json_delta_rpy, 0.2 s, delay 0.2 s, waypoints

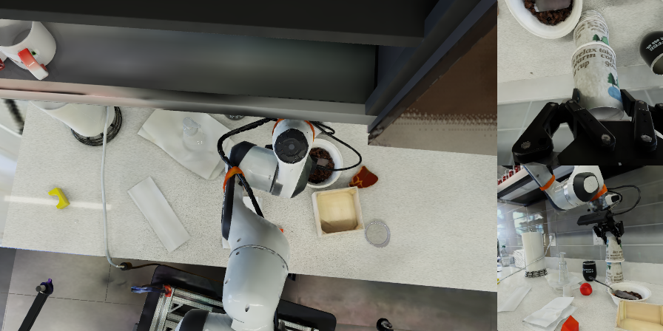R 636 -3 238, 49 -1 -87, 1 100 0, 64. Camera 232 20 1462, 19 5 -98, 27 -96 0

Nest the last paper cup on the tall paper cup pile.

{"arm": {"position": {"x": -1.7, "y": 0.4, "z": -17.7}, "rotation": {"roll": 0.1, "pitch": 0.0, "yaw": -0.1}, "grip": 0.73}}
